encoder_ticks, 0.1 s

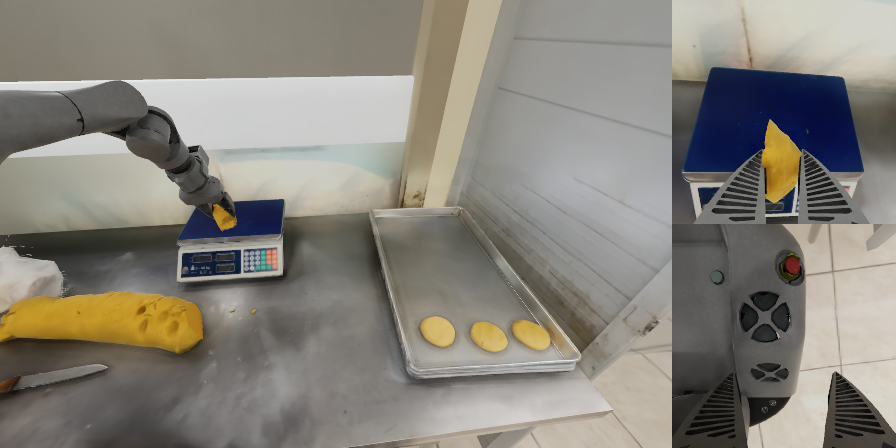R joints -86 0 0 -69 0 -34 1, -23 -230 -401, -2 0 -100, 0 -100 0, 119. L joints -48 48 108 -57 -125 52 21, 741 356 190, 47 -5 -88, 10 -99 10, 44. Base. Camera 56 23 647, 81 -1 -59, -1 -100 0
1070,2048,2051,1266,2044,1661,2055,119,1501,2591,3278,1396,621,2634,2283,44,0,0,2048

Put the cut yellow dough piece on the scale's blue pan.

1070,2048,2051,1266,2044,1661,2055,119,1501,2591,3278,1396,621,2634,2283,45,9,-4,2046
